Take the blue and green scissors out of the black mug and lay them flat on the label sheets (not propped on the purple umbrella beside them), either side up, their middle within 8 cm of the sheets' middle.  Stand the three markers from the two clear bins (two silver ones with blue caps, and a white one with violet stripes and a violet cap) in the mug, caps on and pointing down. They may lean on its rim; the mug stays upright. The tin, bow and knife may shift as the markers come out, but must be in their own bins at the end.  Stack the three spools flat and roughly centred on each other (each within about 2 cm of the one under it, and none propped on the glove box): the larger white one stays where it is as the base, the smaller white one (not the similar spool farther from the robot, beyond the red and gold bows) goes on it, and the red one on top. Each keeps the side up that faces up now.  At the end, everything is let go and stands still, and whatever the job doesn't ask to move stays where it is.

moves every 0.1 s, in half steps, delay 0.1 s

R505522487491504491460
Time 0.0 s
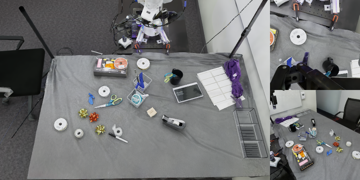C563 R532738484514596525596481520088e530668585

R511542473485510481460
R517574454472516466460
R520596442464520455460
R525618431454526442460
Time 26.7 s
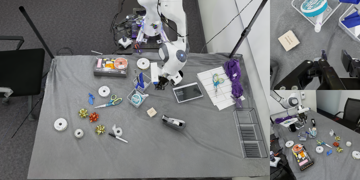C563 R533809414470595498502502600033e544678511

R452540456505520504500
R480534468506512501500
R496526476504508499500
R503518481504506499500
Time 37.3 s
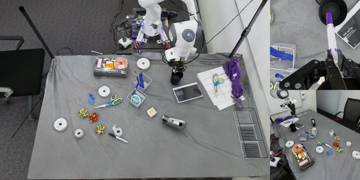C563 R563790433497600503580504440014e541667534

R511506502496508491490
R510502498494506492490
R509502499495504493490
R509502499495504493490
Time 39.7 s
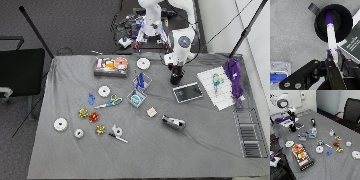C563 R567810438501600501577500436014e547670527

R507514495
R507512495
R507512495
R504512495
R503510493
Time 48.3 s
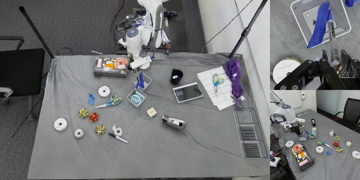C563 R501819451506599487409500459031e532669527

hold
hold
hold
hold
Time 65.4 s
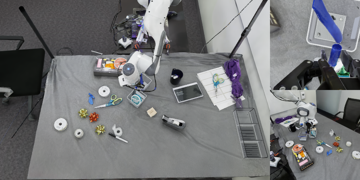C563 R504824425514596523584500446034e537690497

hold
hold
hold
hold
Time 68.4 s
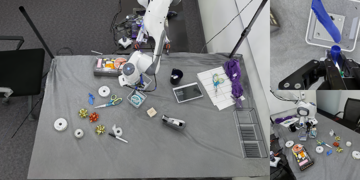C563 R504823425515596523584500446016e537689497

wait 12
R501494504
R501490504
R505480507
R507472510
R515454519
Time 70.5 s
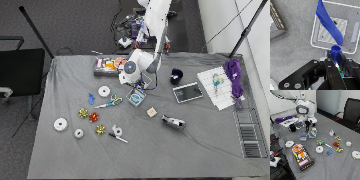C563 R504818428512596526584504446016e538686501

R524376562489494491490
R485394566483488490490
R455412568479482488490
R412444569471472483490
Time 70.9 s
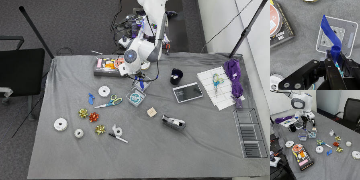C563 R503803434511597524586502449016e536677512

R379470565466462482490
R354488563461456483490
R343496558458454485490
R346498552456454487490
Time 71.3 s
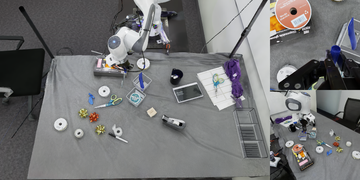C563 R482799444514598515593492464016e529672521

R349496542455454488490
R352502535454454490490
R348512530455454495490
R348536523456454499490
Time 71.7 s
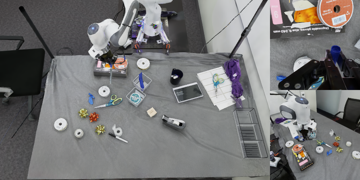C563 R458800455518598501598482488016e521672522

R345556516455454502490
R349584510457454505490
R349606508457456508490
R349620508458456510490
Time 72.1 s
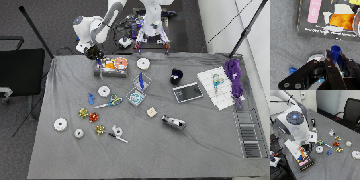C563 R436807462521597486597480512016e510678518

R348624506458456513490
R351622504458458513490
R354616500458460513490
R373604493462466512490
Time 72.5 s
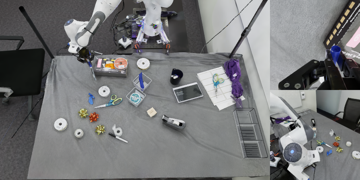C563 R417826469522594475593488535016e494692511

R390590486465472510490
R421570477473480507490
R444552468477486506490
R463532465482492505490
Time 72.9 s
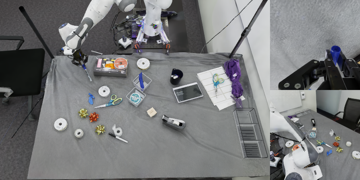C563 R403841473524592468588494548016e480706511

R475518464483496504490
R482506467485498503490
R483500473485500503490
R486498476486500505490
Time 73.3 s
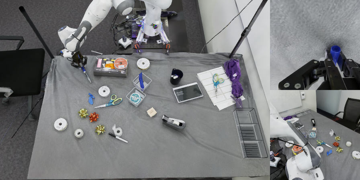C563 R402846471524591467586496551016e477711511

R487498478488500504490
R487498478488500504490
R487498478488500504490
R487498478488500504490
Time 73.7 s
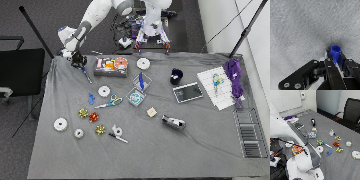C563 R401846471524591466586496551016e477711511

R487498482490502502490
R490498485491502504490
R490498485492502503490
R490498490494500502490
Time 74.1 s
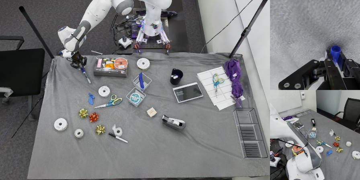C563 R401846469524590464586498551016e476712511

R491498494
R493498497
R496498501
hold
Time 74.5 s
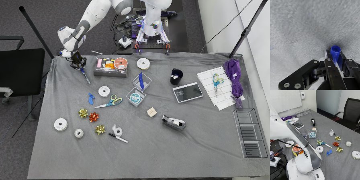C563 R400846468524589462586499551016e475712512

R500498500501500502520
R500498500501500502520
R500498500501500502520
R503498500500500500510
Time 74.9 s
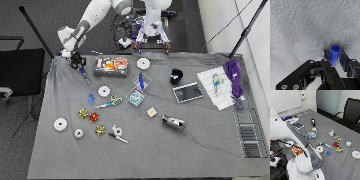C563 R399846468523589462586500551031e475712512

R503498500
R503498500
R503498500
R503498500
R503498500
R503498500
R503498500
R503498500
R503498500
R503498500
R503498500
R503498500
R503498500
R503498500
R503498500
R503498500
R504498502
R504498502
R504498502
R504496502
R501496502
R501496502
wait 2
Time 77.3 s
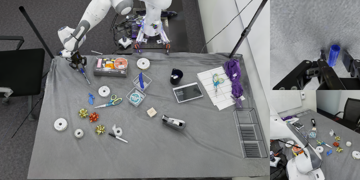C563 R400845468523589461586500551036e475712512

R504488495505500504500
R506478488509500506500
R516470474526500516500
R522466462543502523500
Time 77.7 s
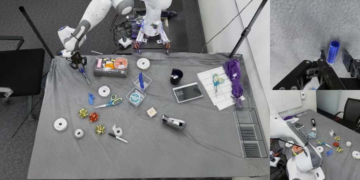C563 R400844467522590462586500551036e478710510

R536470443568502538500
R546472426585502548500
R551480416597502559500
R547486411603502567500
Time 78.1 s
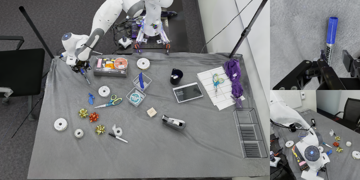C563 R407838459508599492586497552036e493708499

R527496420597500569500
R508504428592500565500
R483510444575500555500
R465512454562500547500
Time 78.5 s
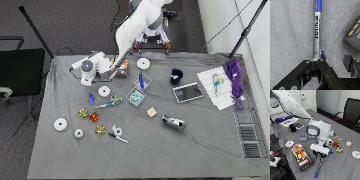C563 R420835446483591537586496551036e516716483

R455512470541498535500
R455510480524498524500
R459508487514498517500
R468502488509500513500
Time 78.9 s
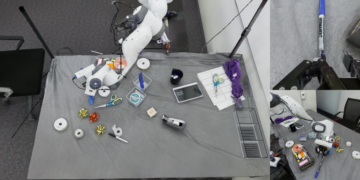C563 R419836443472580553586497551036e520730478

R474502487506500513500
R478502486505500511500
R484506484504498509500
R491506480502498506500
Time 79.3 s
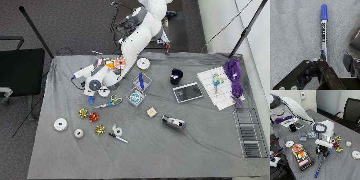C563 R416836444470577556587498550036e519732478

R498504480
R500500483
R502496489
R502496496
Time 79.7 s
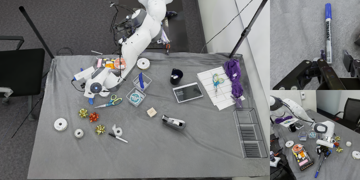C563 R415837442467576556586500551036e518735478

R503496500
R502498503
R505498504
R504498502
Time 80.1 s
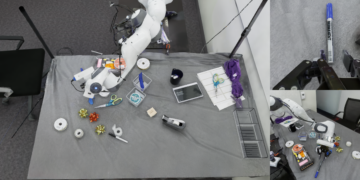C563 R415836441467576556586500551036e517735478

R506498501
R506498501
R506498501
R506498501
R506498501
R505498504
R503500505
R502500506
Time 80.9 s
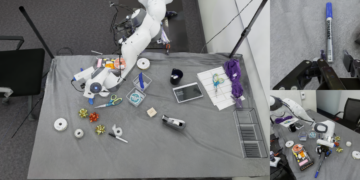C563 R415836441467576556586500550036e517735478

hold
hold
hold
hold
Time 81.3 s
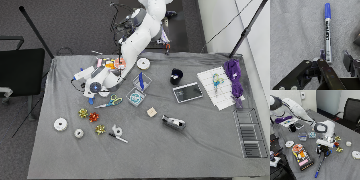C563 R415836442468576556587500550036e517734478

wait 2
R494508502
R491516509
R486526512
R483534514
R481540515
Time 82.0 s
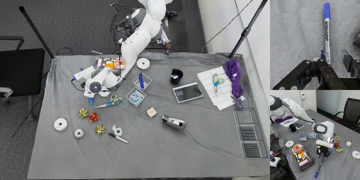C563 R415838443468577556587499550036e517735478

R480544514
R481542508
R482538505
R484532501
